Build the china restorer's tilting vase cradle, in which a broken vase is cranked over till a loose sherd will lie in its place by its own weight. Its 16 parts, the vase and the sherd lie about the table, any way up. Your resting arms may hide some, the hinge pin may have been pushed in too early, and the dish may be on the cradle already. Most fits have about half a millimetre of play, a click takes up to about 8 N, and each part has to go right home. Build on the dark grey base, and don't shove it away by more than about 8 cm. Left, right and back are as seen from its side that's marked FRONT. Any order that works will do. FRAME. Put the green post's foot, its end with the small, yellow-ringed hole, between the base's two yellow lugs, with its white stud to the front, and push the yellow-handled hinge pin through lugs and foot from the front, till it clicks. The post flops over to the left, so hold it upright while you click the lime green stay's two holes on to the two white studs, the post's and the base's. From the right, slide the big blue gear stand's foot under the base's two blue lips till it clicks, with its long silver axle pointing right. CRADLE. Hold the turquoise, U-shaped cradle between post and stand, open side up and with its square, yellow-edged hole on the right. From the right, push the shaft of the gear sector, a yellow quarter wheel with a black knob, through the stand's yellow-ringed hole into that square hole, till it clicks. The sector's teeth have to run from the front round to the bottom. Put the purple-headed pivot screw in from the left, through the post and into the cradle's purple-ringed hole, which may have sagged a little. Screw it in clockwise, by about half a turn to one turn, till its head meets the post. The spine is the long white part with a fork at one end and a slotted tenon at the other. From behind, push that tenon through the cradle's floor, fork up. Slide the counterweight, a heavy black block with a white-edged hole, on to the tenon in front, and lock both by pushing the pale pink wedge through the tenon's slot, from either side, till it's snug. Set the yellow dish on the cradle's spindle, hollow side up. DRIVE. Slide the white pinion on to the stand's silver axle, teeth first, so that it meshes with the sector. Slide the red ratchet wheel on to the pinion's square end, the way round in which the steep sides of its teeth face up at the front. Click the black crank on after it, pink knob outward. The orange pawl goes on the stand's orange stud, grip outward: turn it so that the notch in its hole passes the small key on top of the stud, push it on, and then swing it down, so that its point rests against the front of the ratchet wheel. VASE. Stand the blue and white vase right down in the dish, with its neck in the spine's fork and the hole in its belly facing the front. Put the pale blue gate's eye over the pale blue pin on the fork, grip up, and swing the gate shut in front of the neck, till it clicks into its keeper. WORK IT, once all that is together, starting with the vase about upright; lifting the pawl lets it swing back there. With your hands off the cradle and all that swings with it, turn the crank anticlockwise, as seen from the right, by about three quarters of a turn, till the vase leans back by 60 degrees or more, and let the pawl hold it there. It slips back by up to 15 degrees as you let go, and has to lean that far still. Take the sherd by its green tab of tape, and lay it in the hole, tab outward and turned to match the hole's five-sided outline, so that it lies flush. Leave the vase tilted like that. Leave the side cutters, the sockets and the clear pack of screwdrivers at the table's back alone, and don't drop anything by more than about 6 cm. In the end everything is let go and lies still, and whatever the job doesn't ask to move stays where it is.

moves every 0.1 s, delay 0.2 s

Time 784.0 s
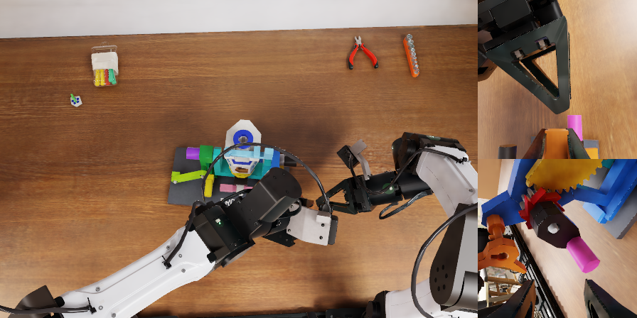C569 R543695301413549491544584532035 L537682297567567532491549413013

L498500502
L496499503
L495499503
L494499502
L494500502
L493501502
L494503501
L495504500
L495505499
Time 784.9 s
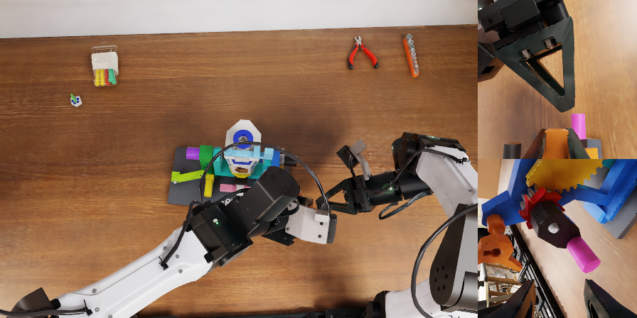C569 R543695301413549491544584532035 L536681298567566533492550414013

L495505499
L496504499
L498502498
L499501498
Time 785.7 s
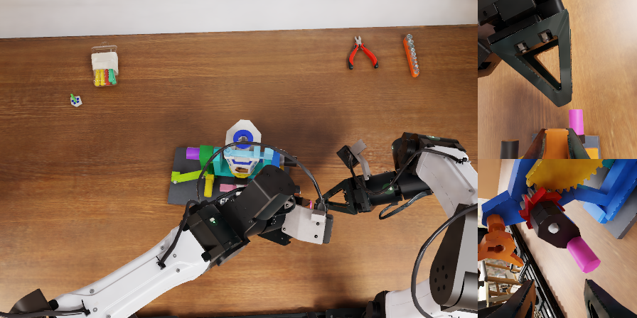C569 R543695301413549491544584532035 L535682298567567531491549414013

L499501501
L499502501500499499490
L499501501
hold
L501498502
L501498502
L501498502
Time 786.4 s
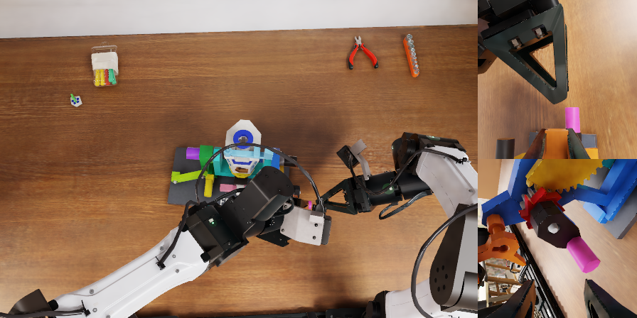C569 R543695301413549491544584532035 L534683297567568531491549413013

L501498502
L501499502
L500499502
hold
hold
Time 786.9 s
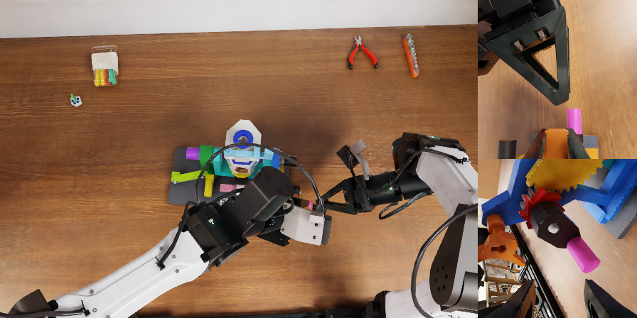C569 R543695301413549491544584532035 L534683298568567531491550414013

hold
hold
hold
L500499501
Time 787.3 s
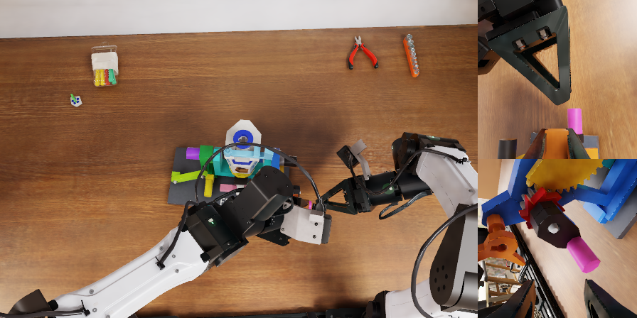C569 R543695301413549491544584532035 L534683298567567532492549413013

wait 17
L501498501
hold
L499498501
L497498501
L497497501
L498498500
L498498500
hold
hold
hold
L497499500
L496499500
L497500500
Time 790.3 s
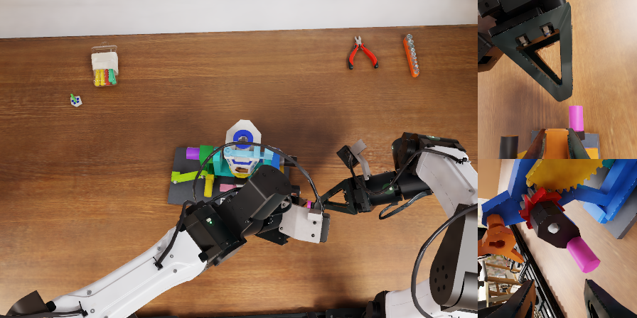C569 R543695301413549491544584532035 L533682298567567532492549413013

hold
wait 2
L497500500
L496500500
L496500500
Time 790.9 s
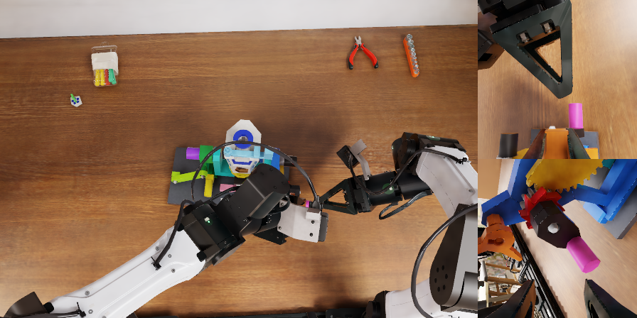C569 R543695301413549491544584532035 L533682298567567532492549413013

L497501500
L497501500
L497501499
L497501500
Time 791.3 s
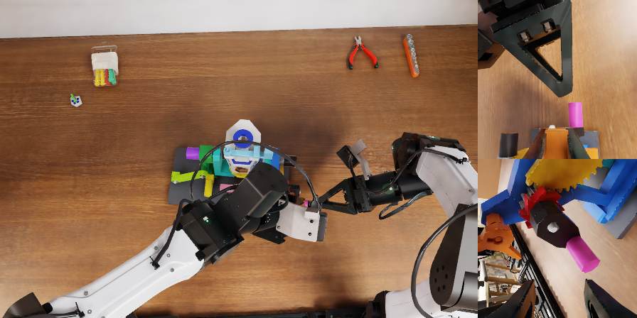C569 R543695301413549491544584532035 L532682298568567531492548413013

hold
hold
hold
hold
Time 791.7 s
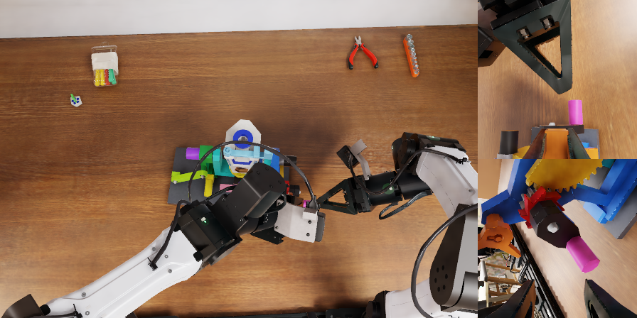C569 R543695301413549491544584532035 L532682298567567531492549413013

hold
L498501500
L495502500
L495502500
L495504501500499502490
L495505503500498502490
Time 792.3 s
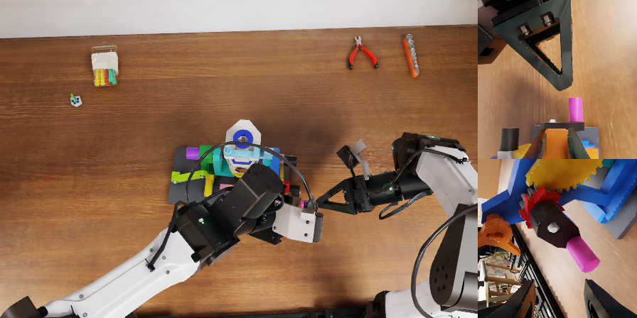C569 R543695301413549491544584532035 L531682298567566532492549413013

L494505503500498502490
L495505502500498502490
L496505502
L496505502
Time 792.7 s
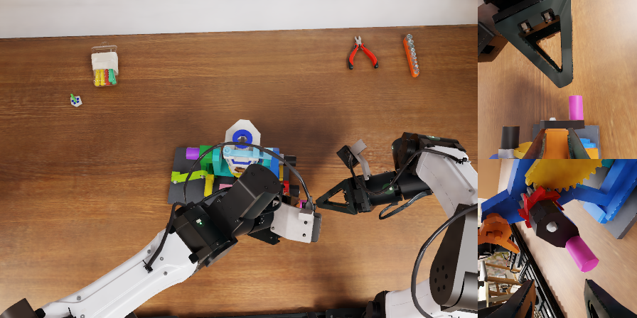C569 R543695301413549491544584532035 L530682298567566532492550414013

L496505502
L496505502
L497505502
L497505502
L497505502
L497505502
L497505502
L497505502
L497504502
L497504502
L497504502
L497504502
L497504502
L498504502
L498504502
L498504502
L498504501
L498503501
L498503502
L498503501
L498503501
L498503502
L499503499505500501490
L500502496510501500490
L500503496516500499490
L500504495519500500490
L499504495520500500490
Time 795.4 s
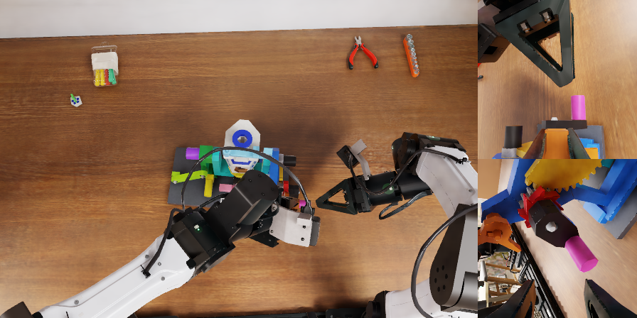C569 R543695301413549491544584532035 L530682298568563537493556417013

L499504496520500501490
L499505496519500501490
L499505496520500501490
L499505496520500501490
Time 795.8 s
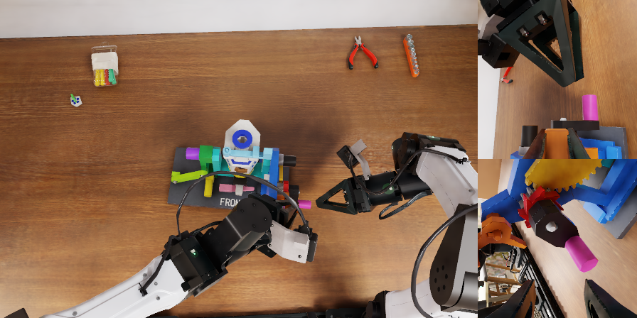C569 R543695301413549491544584532035 L530683297570551551496573432013

L499505496520500501490
L499505496520500501490
L499505497520500502490
L499506497520500502490
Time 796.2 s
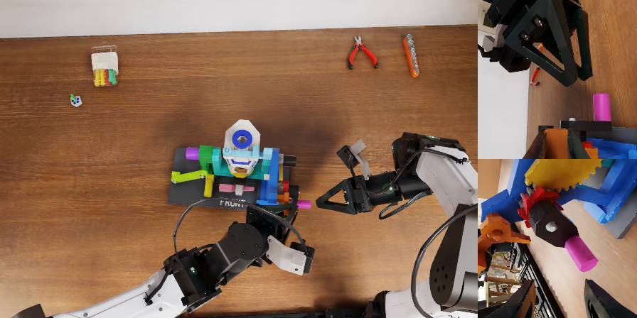C569 R543695301413549491544584532035 L530684296571536561498587451013

L499506497520500502490
L499506497520499502490
L499506497521499502490
L500505498514499503490
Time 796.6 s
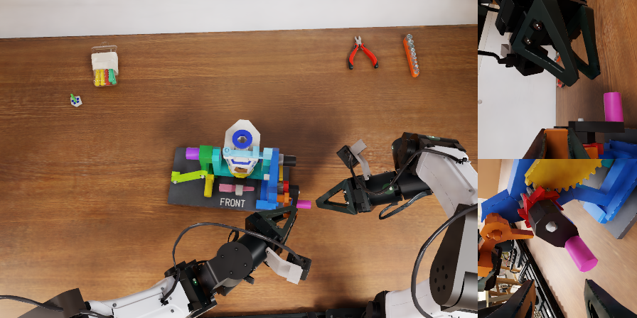C569 R543695301413549491544584532035 L529686295572520567501596471013

L500504498507499504490
L500502499503499503490
hold
hold
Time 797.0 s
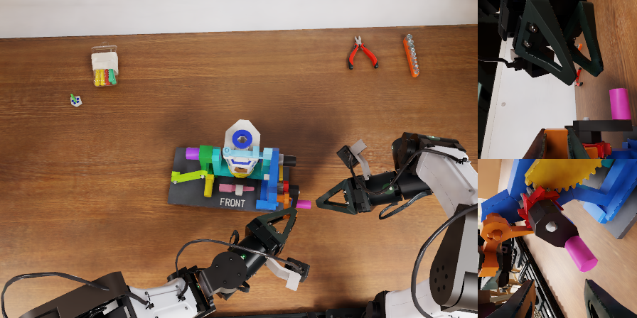C569 R543695301413549491544584532035 L529687295571511569499599486013

hold
hold
hold
L500501499500499499524
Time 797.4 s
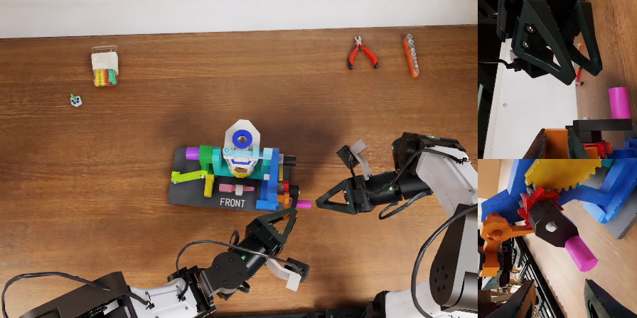C569 R543695301413549491544584532035 L529687295571511570498599487013

L500501499500499499524
L502499498500501499517
L514489491501508495500
L516487489501509495500
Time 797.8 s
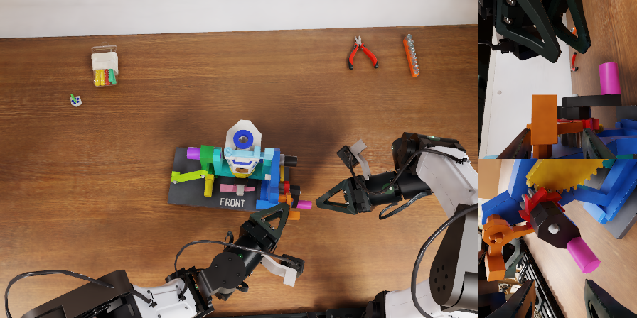C569 R543695301413549491544584532035 L525690297564514575495599486036

L516489489500509496500
L510491488500508497500
L507490486500508497500
L504491488500506497500
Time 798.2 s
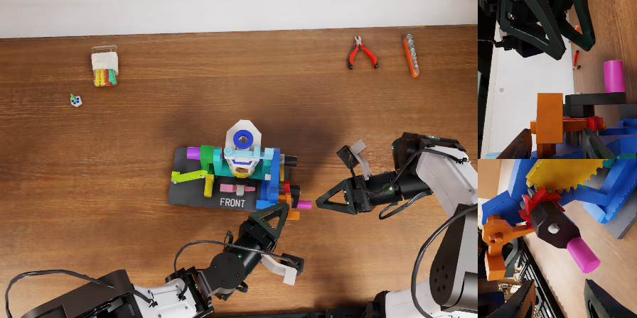C569 R543695301413549491544584532035 L526689297565513575496599486036

L500495489500505498500
L498500488499504500500
L495501487499504500500
L495501487499504500500
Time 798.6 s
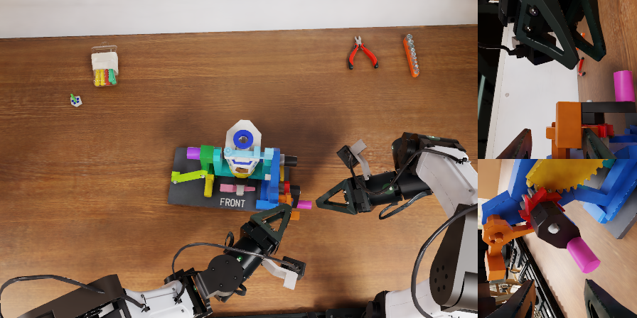C569 R543695301413549491544584532035 L526686296567510573499599488036

L494502489499503501500
L497503491499503501500
L498503492
L499504493
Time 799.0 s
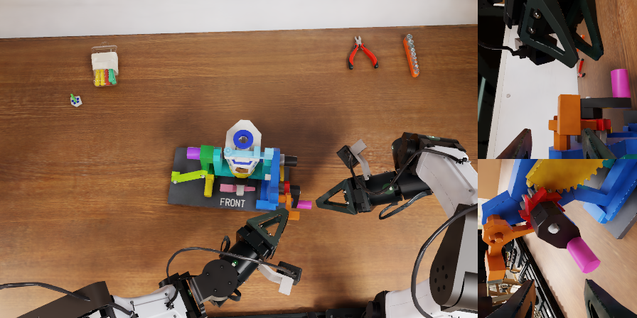C569 R543695301413549491544584532035 L525686293568510573499599488036

L499504494
L499503495
L499503495
L500501495
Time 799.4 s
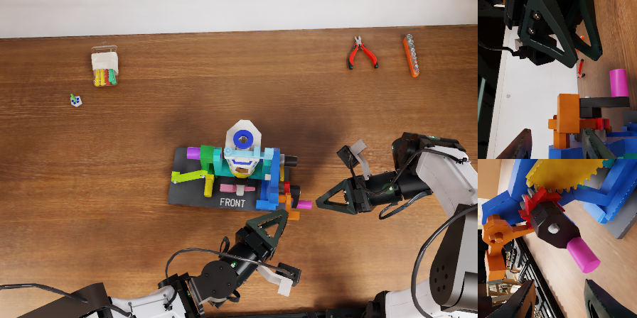C569 R543695301413549491544584532035 L524686293568510572498599488036

L501500496
L501501497
L501502498
hold
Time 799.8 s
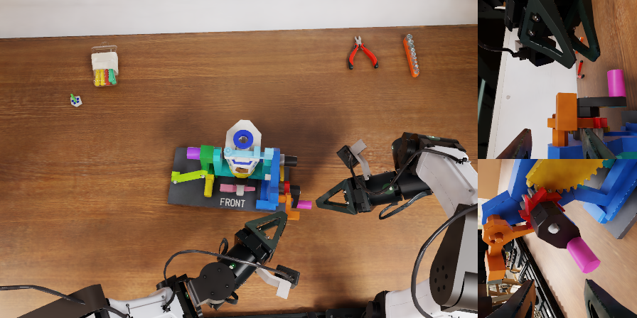C569 R543695301413549491544584532035 L524686292569510571498599488036

hold
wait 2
L487492503499499500500
L474483506
L468475517497494493500
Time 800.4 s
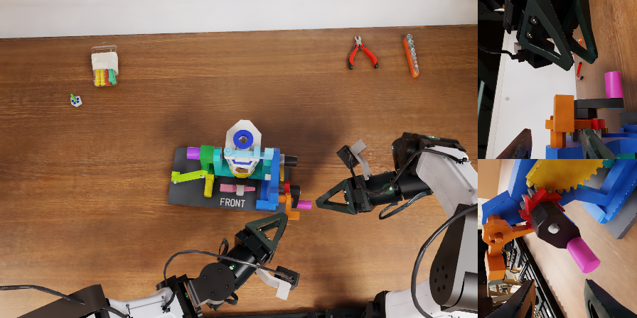C569 R543695301413549491544584532035 L524687291570512571497599486036

L470476527494489488500
L480490523492491491500
L481490526491489489494
L479484531490487486494
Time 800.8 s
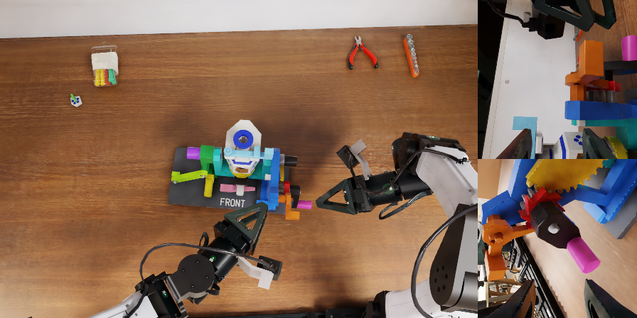C569 R543695301413549491544584532035 L514682296565513575502598482036

L485483526493489488500
L485476527495488484500
L482475531494486483500
L475476537492483482500
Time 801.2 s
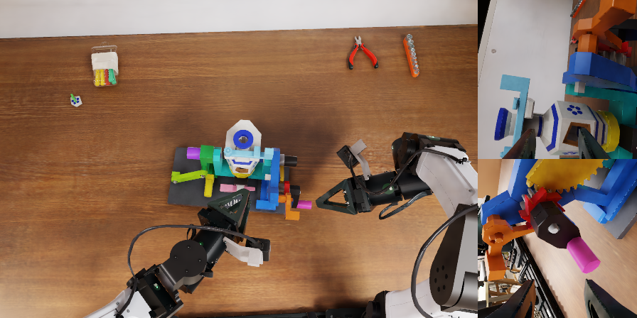C569 R543695301413549491544584532035 L507683303556517581512595471030

L474474537493482480500
L475474533495483480500
L476477530495484482500
L477481527496486485500
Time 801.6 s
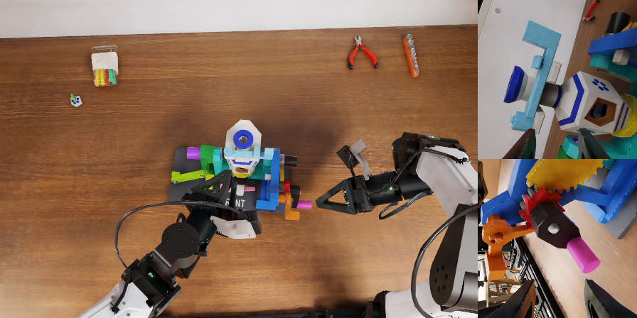C569 R543695301413549491544584532035 L499680312544518588531589466030

L479480526497487486500
L476480528497485485500
L471480530496483484500
L466480533495482484500
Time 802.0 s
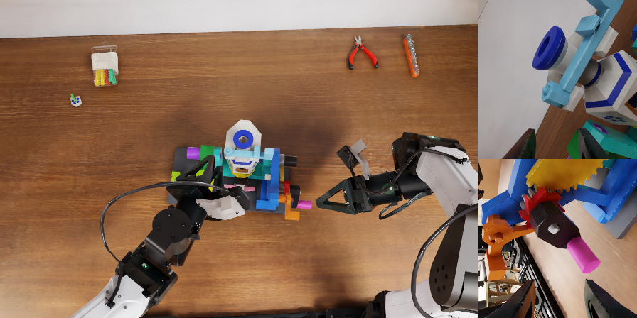C569 R543695301413549491544584532035 L491678319535519592547581466030

L463479534495481483500
L473480527498485486500
L472480526498485487500
L467482527496484488500
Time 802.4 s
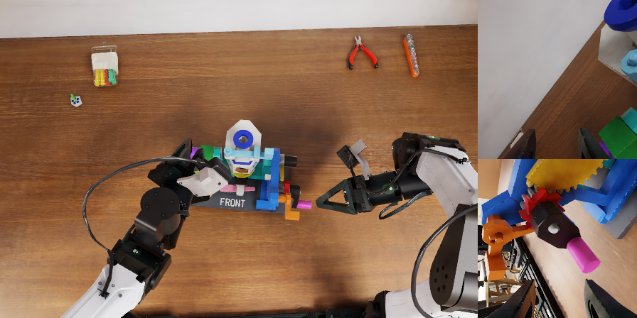C569 R543695301413549491544584532035 L481676327521522595564571469030

L468480526498485489500
L468477526498485489500
L465478526496484491500
L465478525496485491500
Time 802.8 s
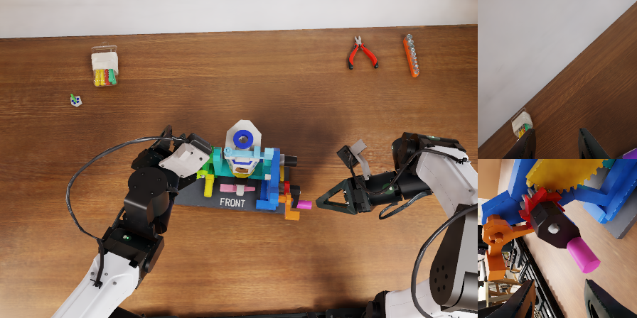C569 R543695301413549491544584532035 L471674333509527596575562475030

L463475524496485492500
L461475522494485493500
L464475521495487494500
L464472518494488495500
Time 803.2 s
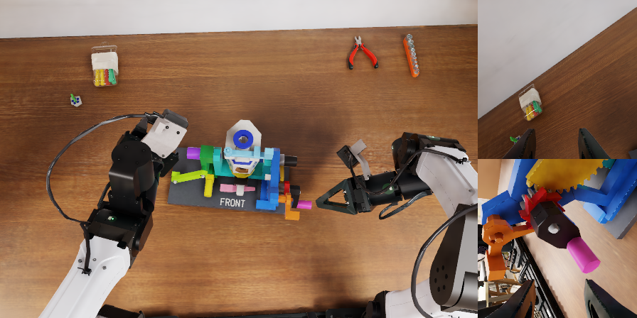C569 R543695301413549491544584532035 L460672338496538592582554481030

L461472515490488497500
L468473514493491498500
L468469510492492498500
L466472504486493499500
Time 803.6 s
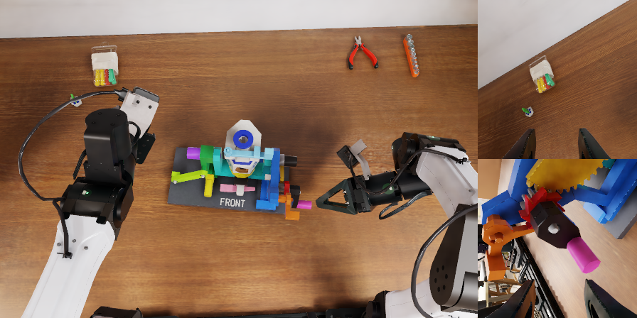C569 R543695301413549491544584532035 L448668340486552584586548485030

L461470503485491497500
L462468504486491496500
L463475507487489493500
L464481512489488492500
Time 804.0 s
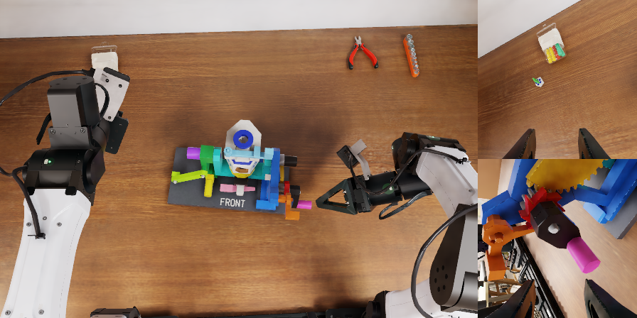C569 R543695301413549491544584532035 L436663338480570569589542483030

L465492520491485490500
L465500525492483488500
L468509530495482488500
L469515533498482489500
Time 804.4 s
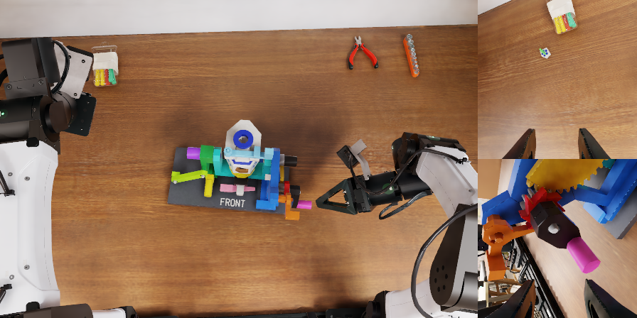C569 R543695301413549491544584532035 L425660339479583551594531489030

L476514528499484491500
L477517528500485492500
L477519529501485493500
L475523531500484493500
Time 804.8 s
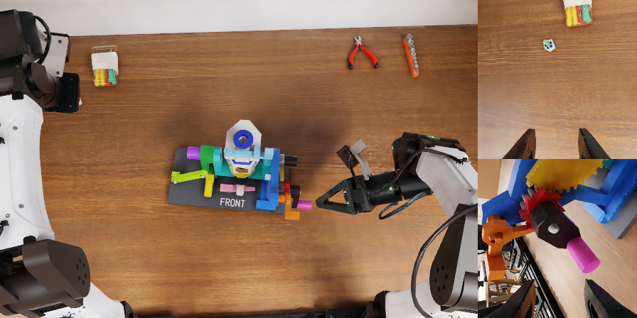C569 R543695301413549491544584532035 L417666347480589542598520504030

L479517525501487495500
L479520523501488495500
L478521524501487495500
L474526528501486495500
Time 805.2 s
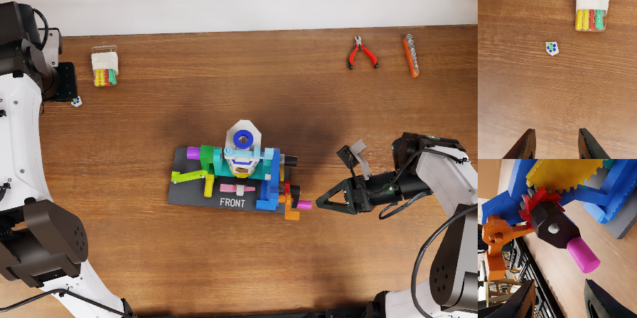C569 R543695301413549491544584533035 L413675354482591537598513517030

L478524522501488496500
L480527520501489496500
L479526522502489496500
L477531526502488496500
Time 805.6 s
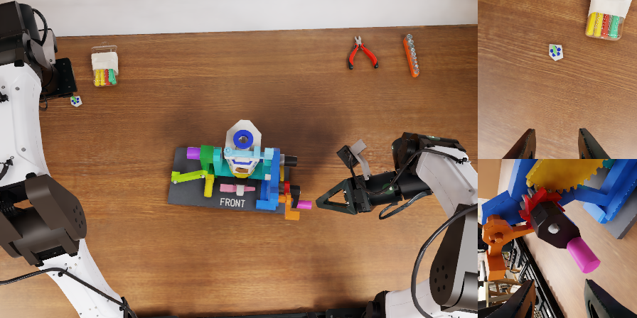C569 R543695301413549491544584533035 L408683360483593533596508529030

L479527520501490497500
L481530519501491498500
L482529521502492499500
L482533523502492499500
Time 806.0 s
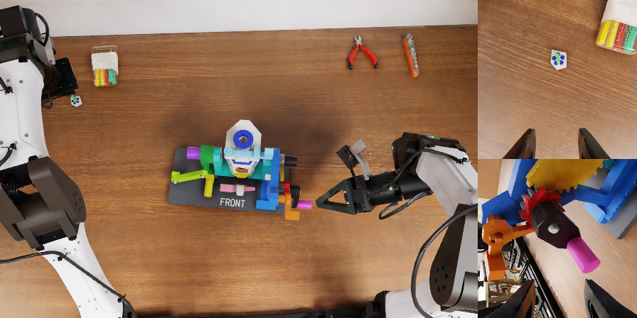C569 R543695301413549491544584533035 L404693365484594530593503538030

L484530517501493499500
L487528515501495499500
L489522515503497501500
L490519515503498501500
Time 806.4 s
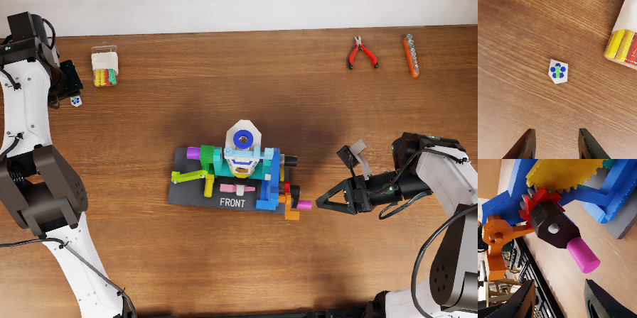C569 R543695301413549491544584533035 L402703369485595529590501543030

L493520511
L494524508
L494522508
L494519507
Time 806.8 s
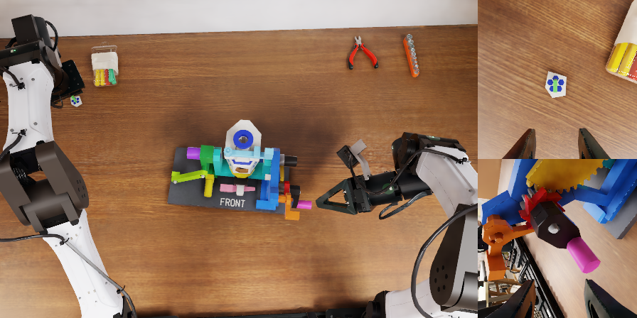C569 R543695301413549491544584533035 L401707372484594531589500545030

L494517507
L494518506
L495521506
L495520505
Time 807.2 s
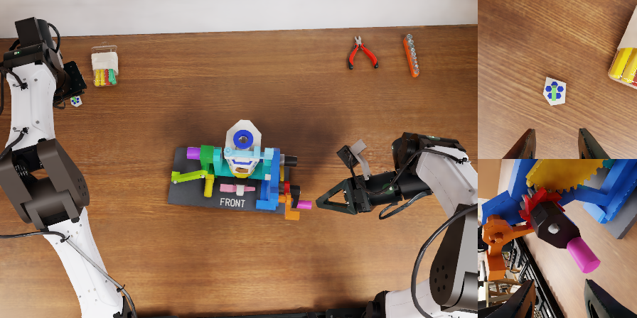C569 R543695301413549491544584533035 L401710374484594531589500546030

L496516504
L496512504
L495510504
L495510504
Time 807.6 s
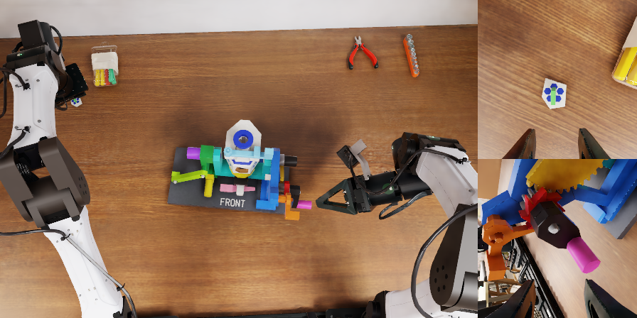C569 R543695301413549491544584533035 L401712374484594531589500546030

L496510504
L496509503
L496503503
L496497504
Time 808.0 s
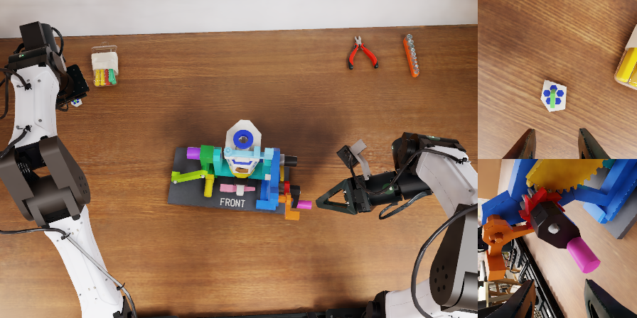C569 R543695301413549491544584533035 L401715374484594530589500546030

L497495504
L497496502
hold
hold
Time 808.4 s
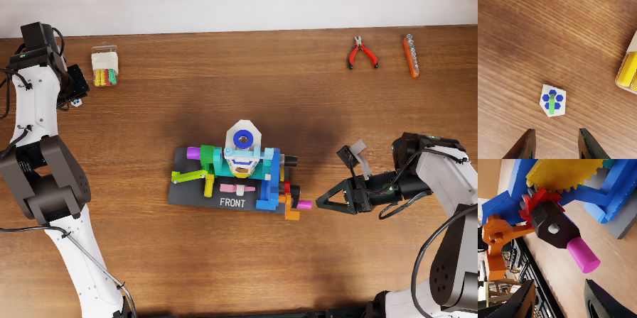C569 R543695301413549491544584533035 L401715375484594531589500546030

hold
L496505501
L492510503499501500500
L493514504
L495517502
L496515500
L496512501
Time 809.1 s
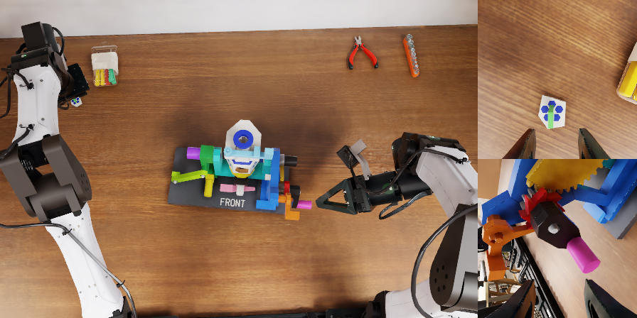C569 R543695301413549491544584533035 L400718377484594531589500545030

L495509502
L496508502
L496506501
L497507501
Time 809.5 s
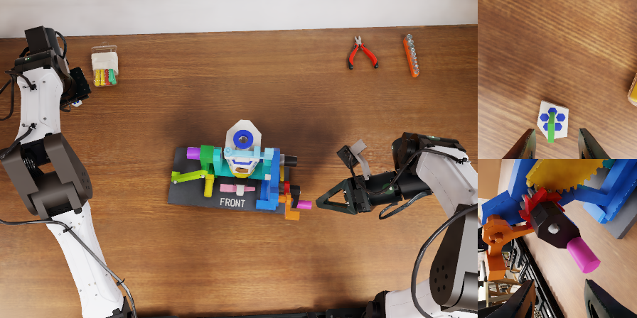C569 R543695301413549491544584533035 L399722378484594530589501545030

L497507502
L497507501
L496507500
L497505500
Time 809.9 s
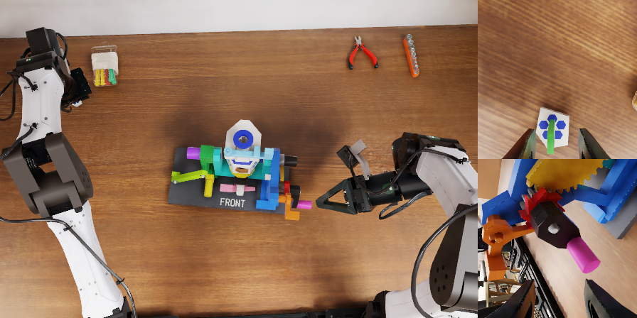C569 R543695301413549491544584533035 L399723378484594530589501545030

L497503499
L497502499
L497502499
L497501499
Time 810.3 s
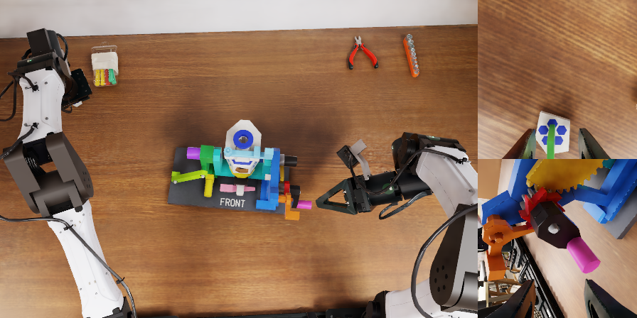C569 R543695301413549491544584533035 L398724379484594530589501545030

L498502499
hold
hold
hold
hold
